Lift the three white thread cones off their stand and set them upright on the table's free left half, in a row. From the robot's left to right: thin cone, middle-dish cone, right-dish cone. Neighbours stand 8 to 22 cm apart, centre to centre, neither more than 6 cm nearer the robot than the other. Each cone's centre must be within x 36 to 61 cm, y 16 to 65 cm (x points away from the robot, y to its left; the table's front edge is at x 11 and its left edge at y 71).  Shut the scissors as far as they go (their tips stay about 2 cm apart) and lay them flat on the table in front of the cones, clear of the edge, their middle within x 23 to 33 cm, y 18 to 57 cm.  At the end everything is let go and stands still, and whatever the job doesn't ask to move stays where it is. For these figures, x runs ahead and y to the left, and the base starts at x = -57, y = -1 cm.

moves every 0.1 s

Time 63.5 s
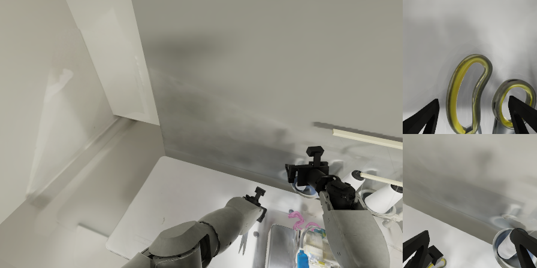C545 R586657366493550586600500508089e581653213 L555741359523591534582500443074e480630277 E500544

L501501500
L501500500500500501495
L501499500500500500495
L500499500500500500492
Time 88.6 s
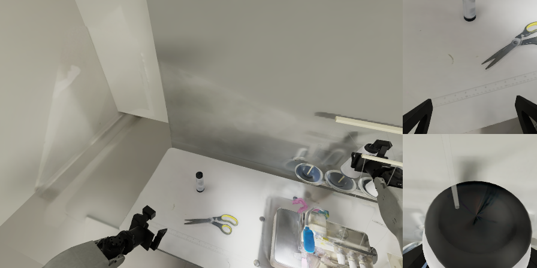C545 R664668383524541588597500474059e616641231 L452702326542567561582501443088e372606222 E500544

hold
hold
R489499498500501500490
R477498496500503500490
R456498495501503500490
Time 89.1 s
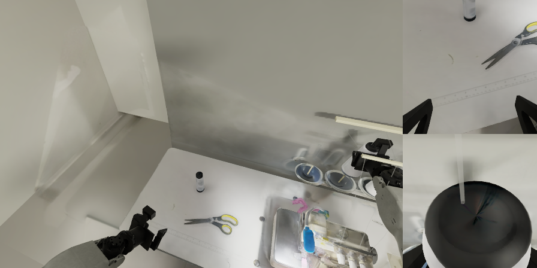C545 R662665382528539588595499470059e613642230 L452702326542567561582501443088e372606222 E500544

R439504495500502502490
R427507496
R426505497499500502490
R429498501
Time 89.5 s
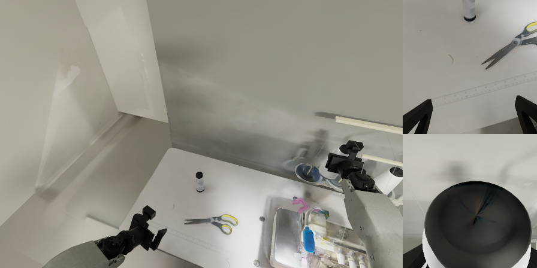C545 R635667381529540587595499468059e601648226 L452702326542567561582501443088e372606222 E500544

R431495504500498501490
R431494507501496501490
R432494507501496501490
R433495507500496500490
